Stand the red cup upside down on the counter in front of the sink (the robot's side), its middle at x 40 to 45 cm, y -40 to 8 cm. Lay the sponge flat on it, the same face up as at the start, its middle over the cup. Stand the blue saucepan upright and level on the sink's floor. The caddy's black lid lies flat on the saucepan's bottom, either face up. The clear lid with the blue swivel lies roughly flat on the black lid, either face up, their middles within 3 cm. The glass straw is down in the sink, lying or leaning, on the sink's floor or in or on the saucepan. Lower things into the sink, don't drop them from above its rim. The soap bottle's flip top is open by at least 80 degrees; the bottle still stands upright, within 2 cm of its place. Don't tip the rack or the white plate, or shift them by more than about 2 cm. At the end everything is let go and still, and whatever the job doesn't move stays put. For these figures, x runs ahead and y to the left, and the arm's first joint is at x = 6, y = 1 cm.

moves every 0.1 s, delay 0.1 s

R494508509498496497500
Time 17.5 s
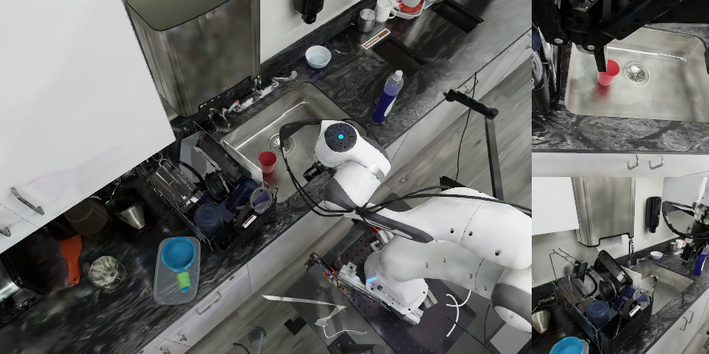C563 R545759389504595531422522441088e628677288

R487516517496491495500
R480523527494486492500
R475527535492484490500
R474526538491485490500
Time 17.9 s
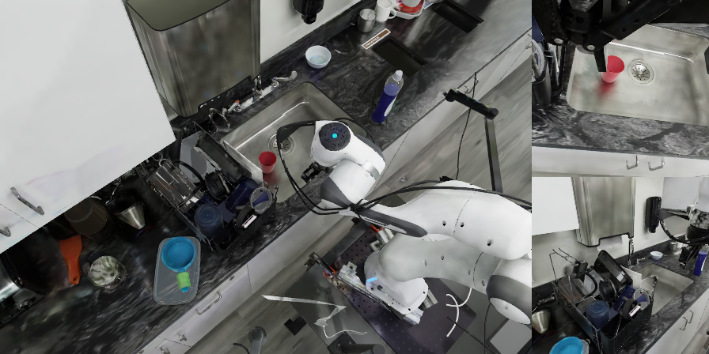C563 R542764392506596529430524433088e623673294

R473527541491484489500
R473528543491484489500
R474526541492484490500
R474526542492484490500
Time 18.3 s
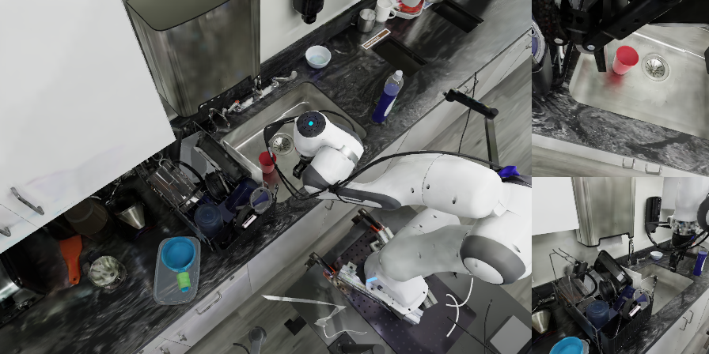C563 R536772400512597522443525422088e610666310

R473526543492483490500
R475524541492484491500
R474526541492484491500
R475527542492484490500
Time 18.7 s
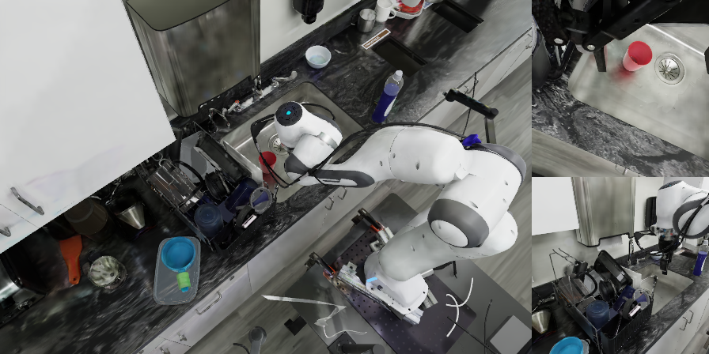C563 R529779409518597517458523412088e598664326

R477525540492485490500
R477525540492484489500
R477526541492484490500
R478524540492484490500
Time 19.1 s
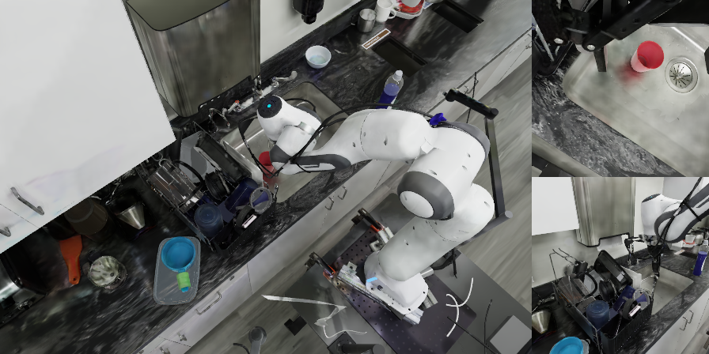C563 R523787417523596515472521406088e588667338

R480527540492483493500
R481529541491483496500
R483530540491483498500
R485532541491483503500
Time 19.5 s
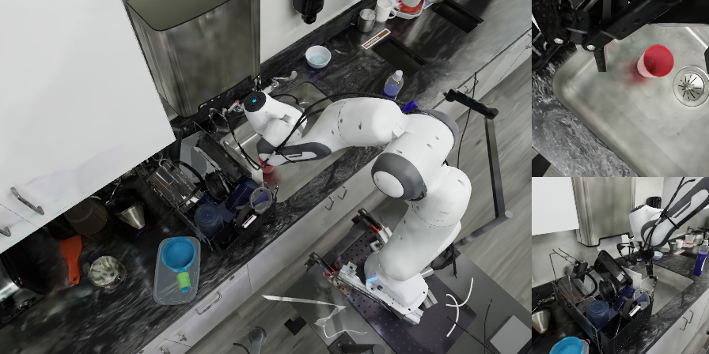C563 R516796427526596510491513401088e578673352

R486534541491482507500
R488529534493485508500
R490530531492485513500
R489531529491485517500
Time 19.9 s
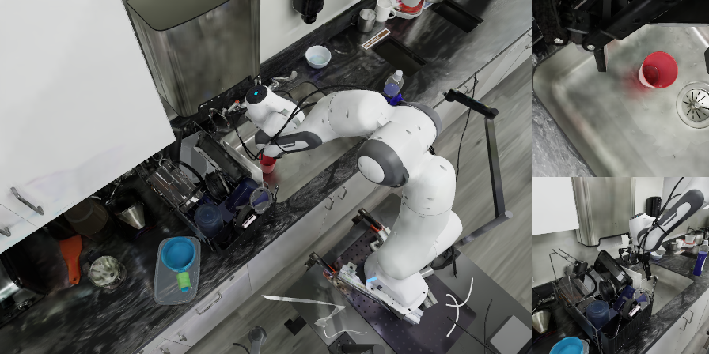C563 R514807436520598507506506400088e575679362

R491532527490485521500
R494532527491486523500
R496531526491487525500
R497530523491488526500
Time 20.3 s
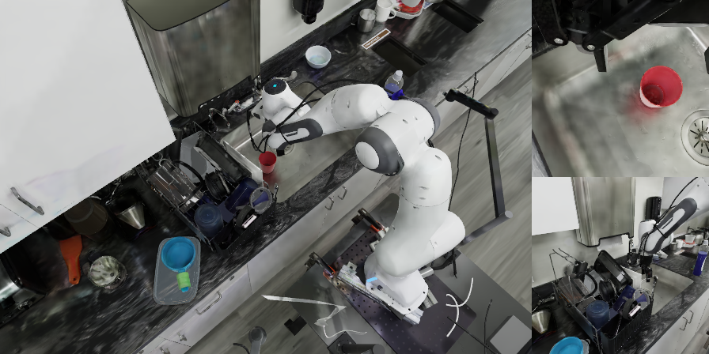C563 R513817443499600497520498402088e579684371

R498529521492489527500
R498527520492490527500
R497526521493490528500
R496526521493490528500
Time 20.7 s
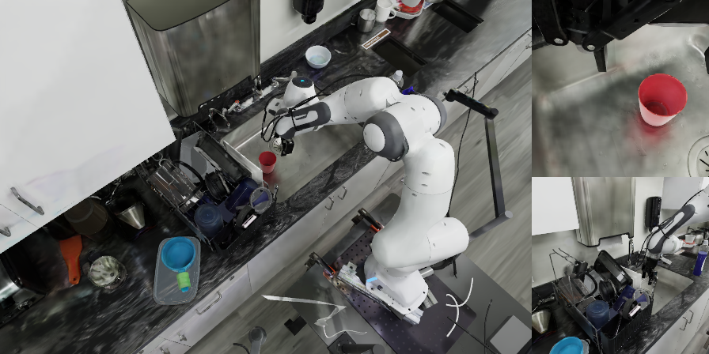C563 R515826447476596486530494405088e588691382

R496526522493491529500
R495527523493491529500
R495528522492491529500
R494528521491491530500
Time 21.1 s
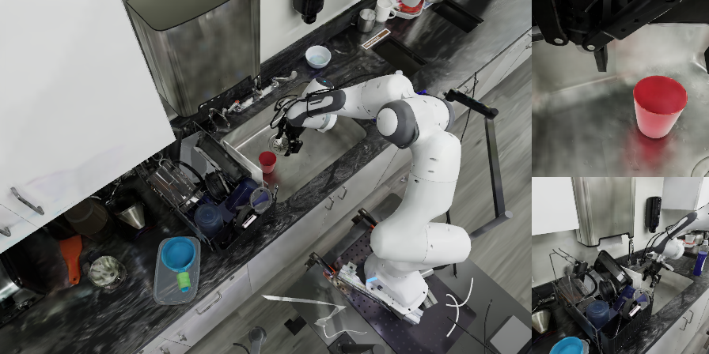C563 R517834451455586475540495409088e600703393

R491529519492491528500
R488529518493493525500
R486526516495494522500
R486517513496496517500
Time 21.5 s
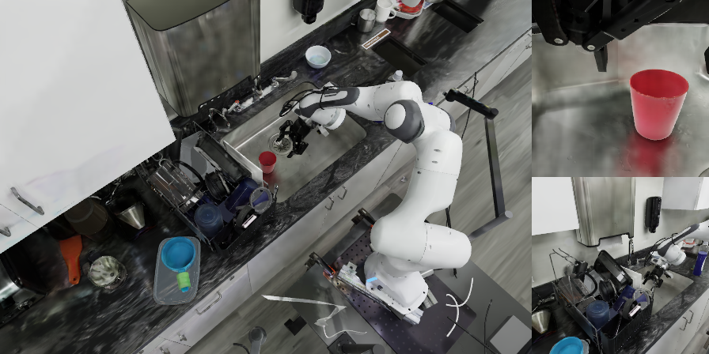C563 R517844454440572464548496412088e608720401

R485512509498498512500
R487507507499499508500
R488504504500499506500
R490502503500498504500
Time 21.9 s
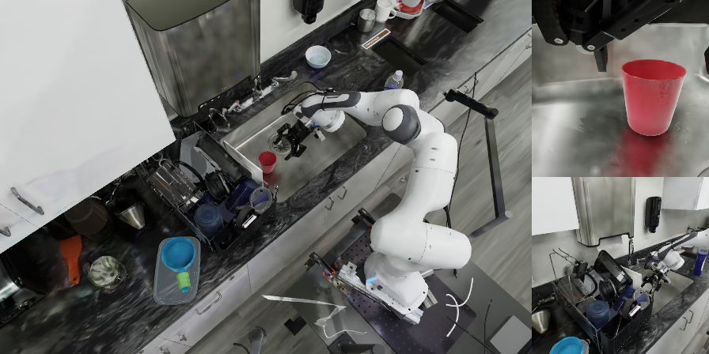C563 R514849454435566462549498413088e610730404

R492503502501498503500
R493504502501498503500
R493505501
R494505502
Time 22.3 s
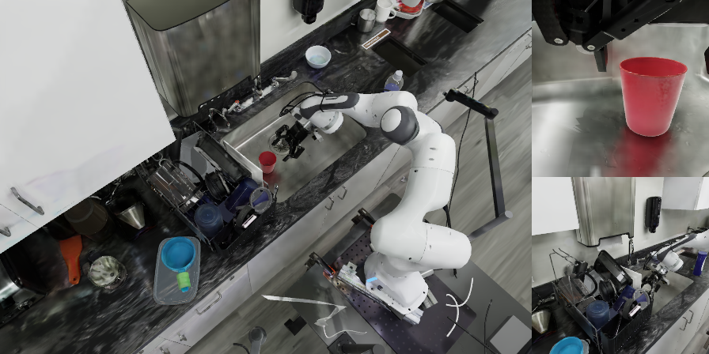C563 R512851454434565462549498413088e609732405

R495503503
R496501504
R497500505
R498499505
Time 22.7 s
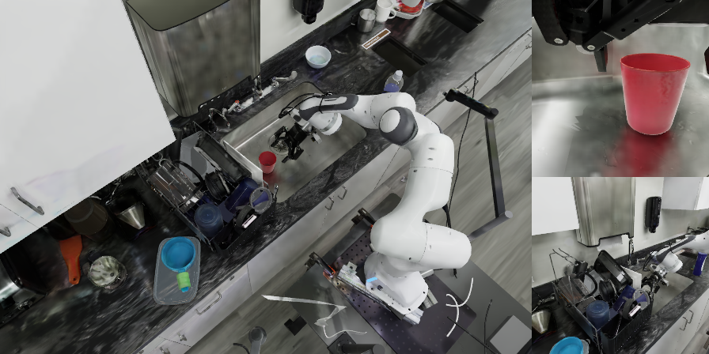C563 R511852453434564461550499413088e609734405

R498498504
R499499502
hold
hold
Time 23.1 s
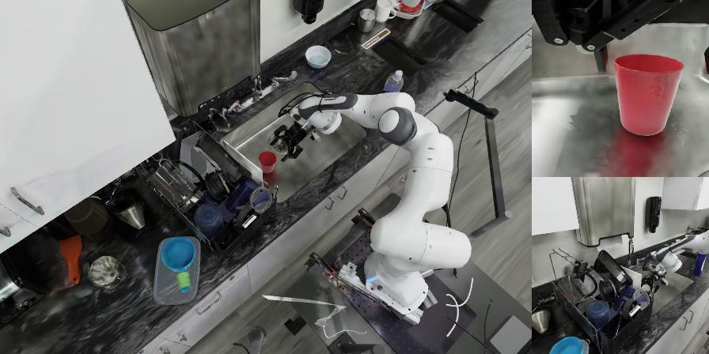C563 R511852455433564462550501414088e608734405

hold
hold
hold
hold
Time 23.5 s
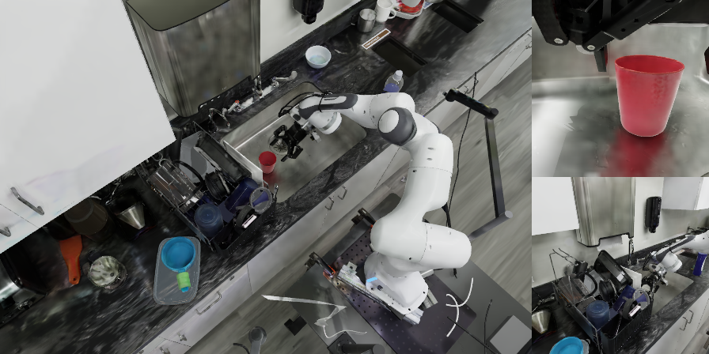C563 R511852454433564461550500414088e608734405

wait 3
R493506496
R486512492
R480518490
R478521491
R480521494
R484518497
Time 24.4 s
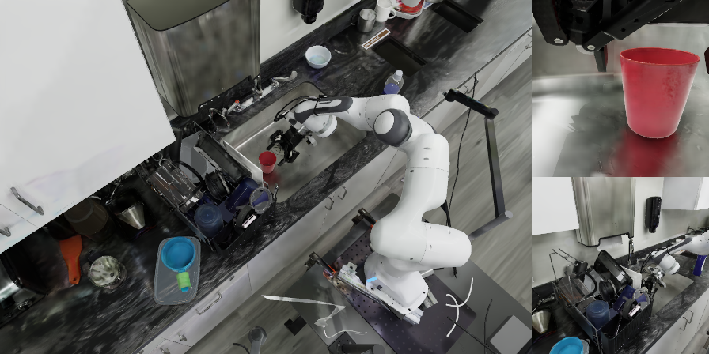C563 R506856450434563459552499415088e605736405

R489513500
R492510502
R493509503
R492508502
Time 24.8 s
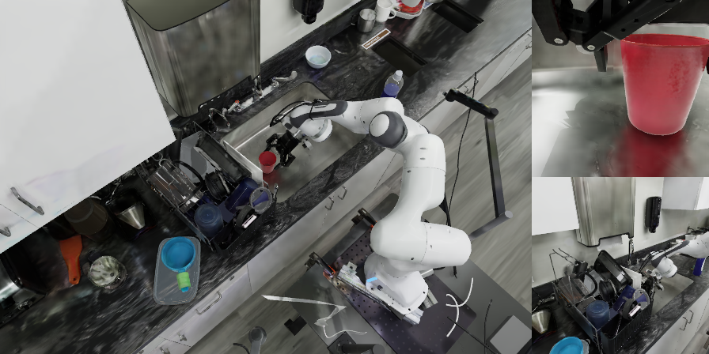C563 R503860448434563459552499415088e603739406

R491509501
R491509501
R492509501
R494507503
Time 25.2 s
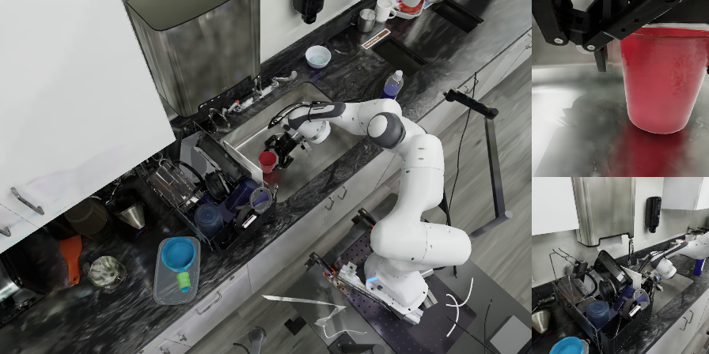C563 R501861447434563459552499415088e602741406

R496505504
R498503505
R498503505
R498502504
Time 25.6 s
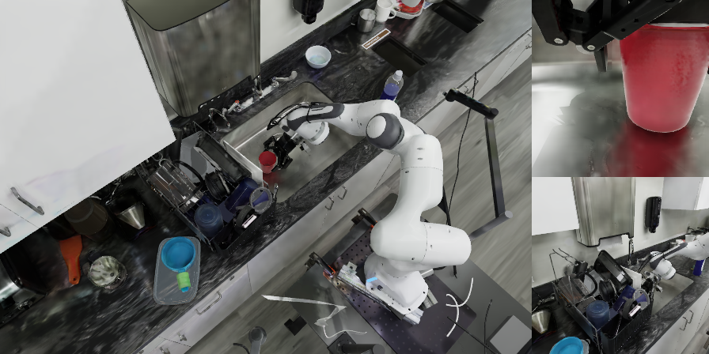C563 R500862448434563460552499414088e601742406

R498502503
R498501501
hold
hold
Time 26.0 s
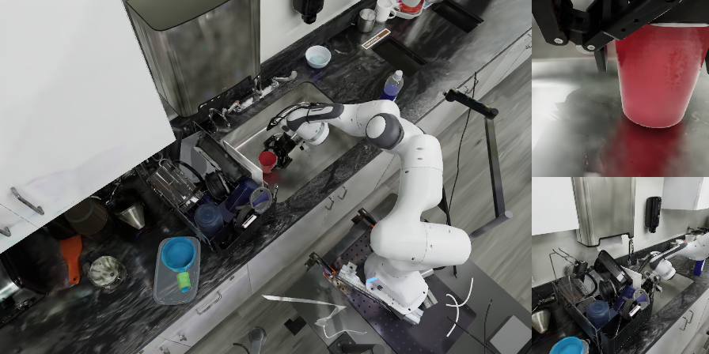C563 R500863448434564461551500414088e601742406

hold
hold
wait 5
R501500499499501500460
R501500499499501500460
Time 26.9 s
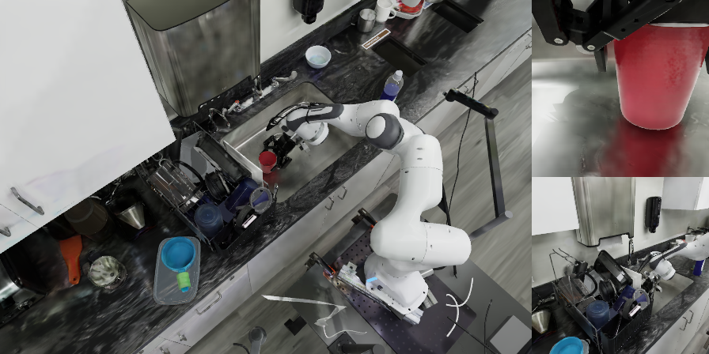C563 R500863448434564461551501414086e601742406

R501500499499501500460
R501499499499501500460
R501499499499500499460
R501499499499500499460
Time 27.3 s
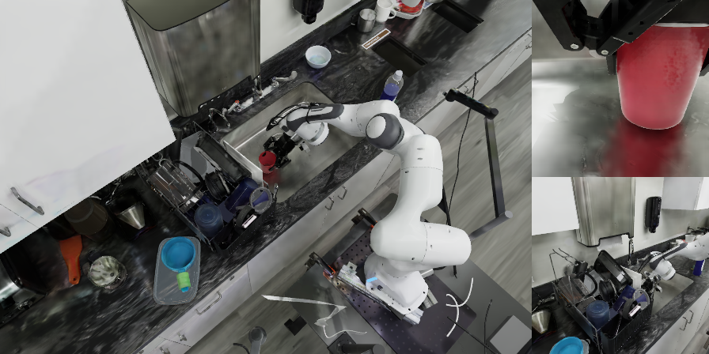C563 R500863448433564461550500414072e601742406

R501499500500500499460
hold
R502485500501500498490
R504472501502500497490
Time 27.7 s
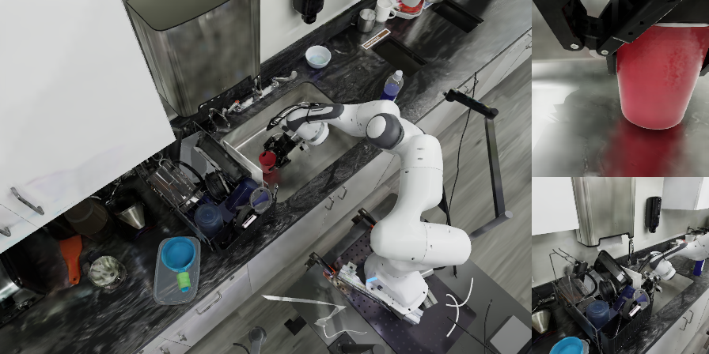C563 R499863448433564462550500413072e601741406

R511471503505500490490
R520474505508500482490
R527484505511500476490
R532493504512499472490
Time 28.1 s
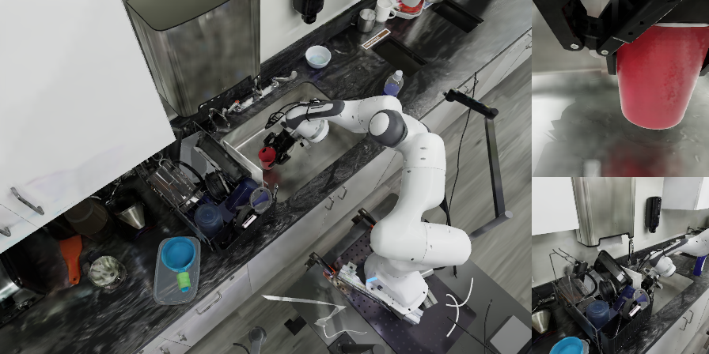C563 R500857450436569466548500412072e601735405

R532498504513499470490
R532499506514499470490
R531498508514500471490
R531497509514500471490
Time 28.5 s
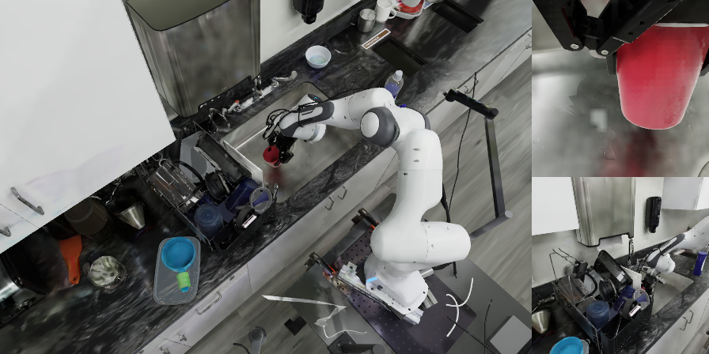C563 R509858452459588476546498411072e590721401

R531496510514500472490
R531495511514500472490
R529495512514500473490
R528494513514500473490
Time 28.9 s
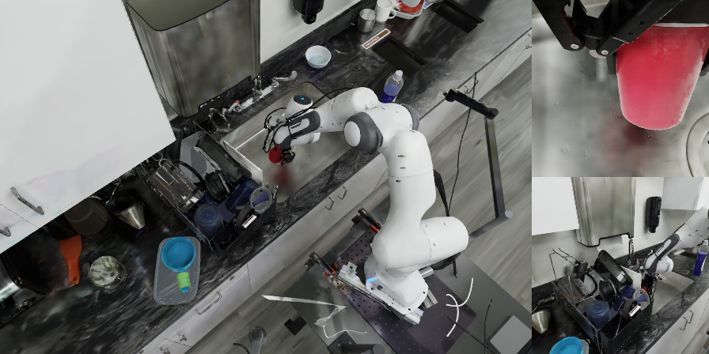C563 R517860455484598487545496411072e577715395

R527494513515501474490
R526493513515501474490
R525493513514501474490
R524493513514500474490
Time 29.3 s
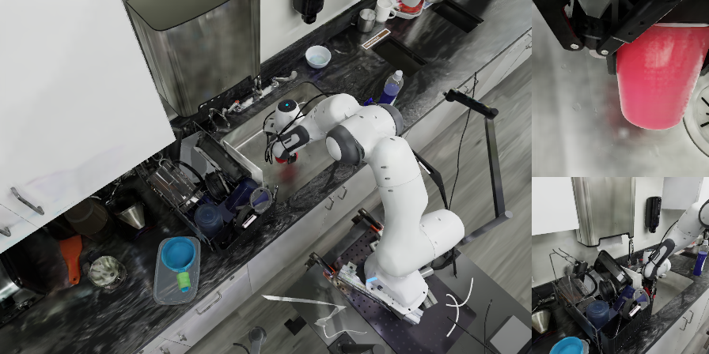C563 R524861457506600499543497410072e566713389

R524493513513500474490
R524495513513501473490
R522503514513501474490
R518508516512500477490
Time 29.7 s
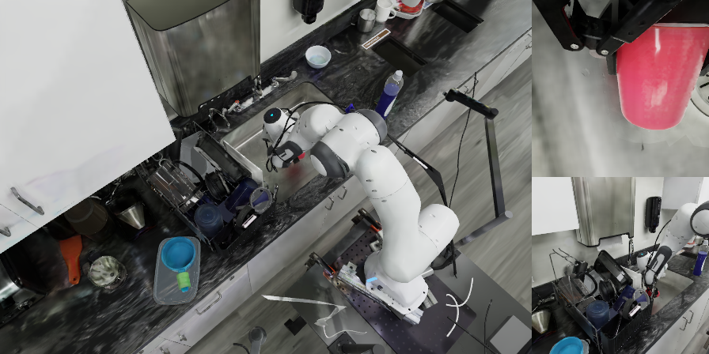C563 R533860458533594511541497409072e554714381

R511510517510499482490
R505511517508499487490
R501509516506499492490
R498507515504499494490
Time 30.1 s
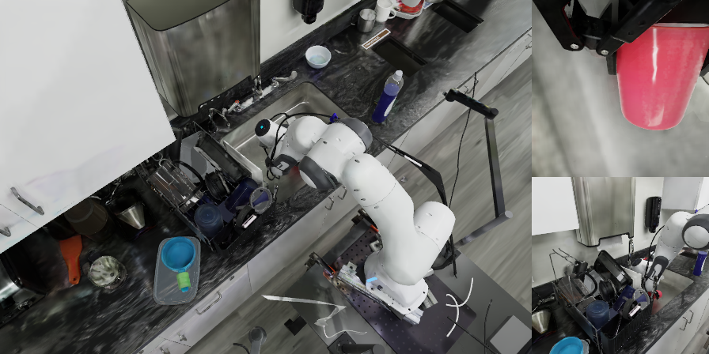C563 R537864459543589517540498408072e548720378

R497505514503499496490
R496504513503499496490
R496504512503499496490
R496504511503499496490
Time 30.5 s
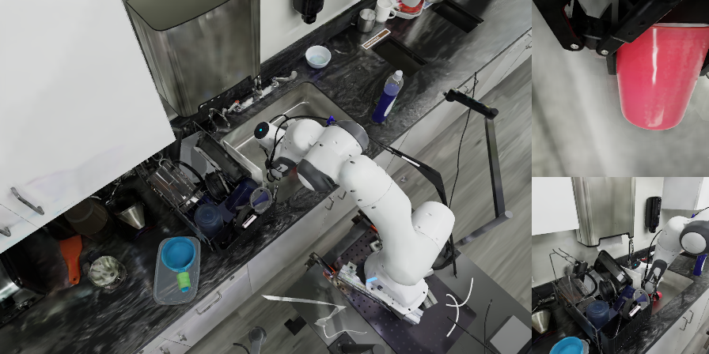C563 R537868460545588517540498408072e546723378

R496502511503499497490
R496500510503499497490
R496500510503498497490
R496500510502498497490
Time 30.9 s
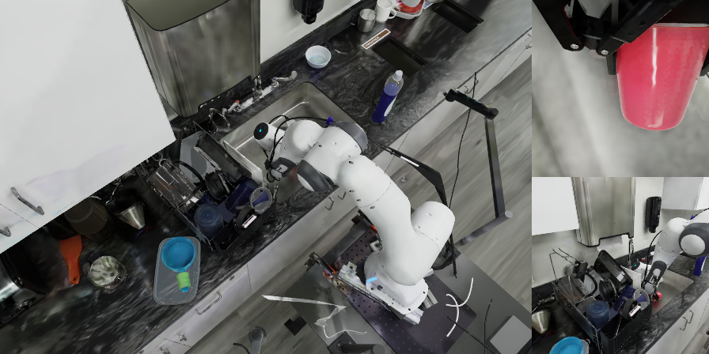C563 R537868461545587518539498408072e546725379

R496500509502498497490
R496499509502498497490
R497499508502499497490
R497499506
R498498503
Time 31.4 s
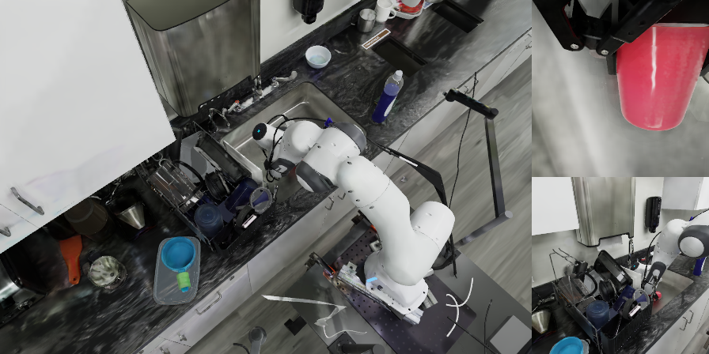C563 R537869462547586519540499409072e546726379

R499498501
R500497500
R501497499
R502498499
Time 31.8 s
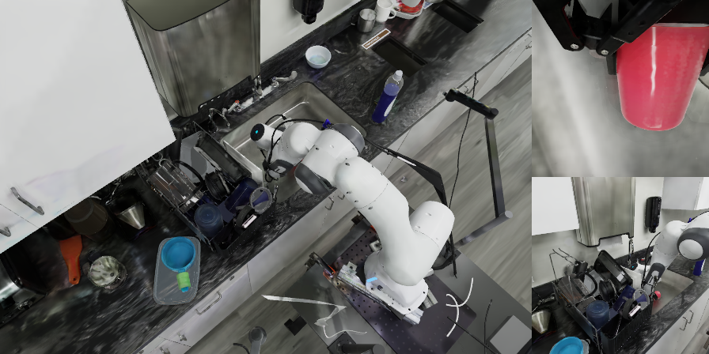C563 R536869463548586520541499409072e545727378

R501498499
R501498498
R500499498
R500499498
R500499498
R500499498
R500499498
R500499498
R500499498
R500499498
R500499498
R500499498
R500499498500500501516
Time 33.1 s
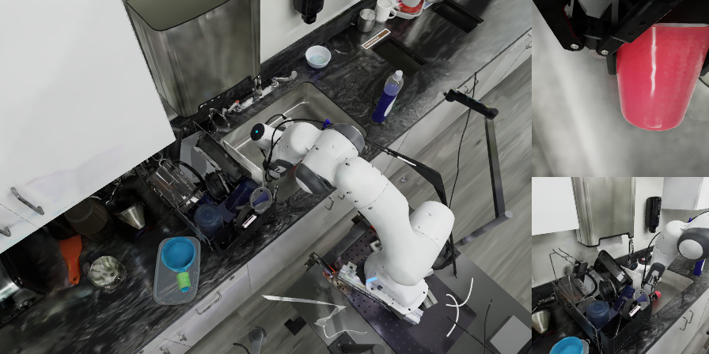C563 R536868463548585520540499409072e545727378

R500499498500500501516
R500499499500500501516
R499500500500500501510
R493489498499499503500
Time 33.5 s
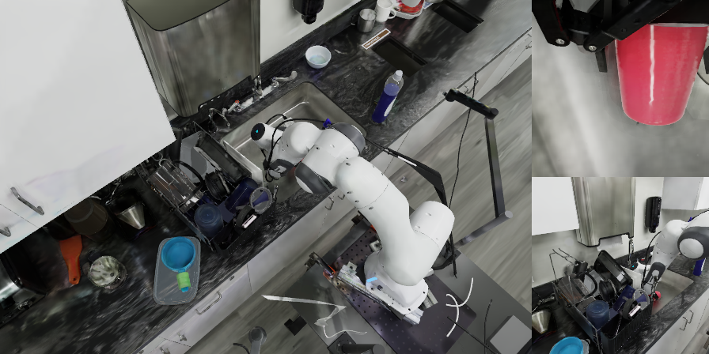C563 R537868463548586520540499408087e545726378

R488479496499499504500
R490477497495499512500
R496479498492499518500
R504486501489499524500
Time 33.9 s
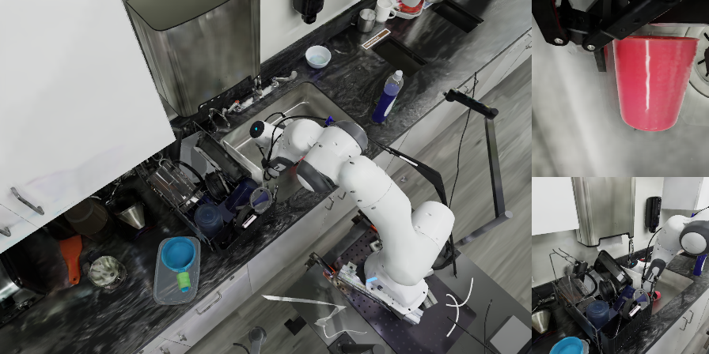C563 R533863462542589518540500408088e549721379

R511491503488499527500
R513495504488499528500
R511498503488499528500
R509499503489499528500
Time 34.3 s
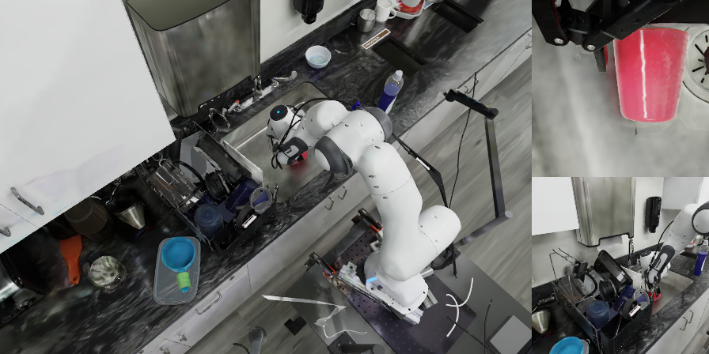C563 R536860463518598506539499408088e564713387

R507500503489498528500
R507500504490498528500
R508501506490498528500
R508501507491499528500
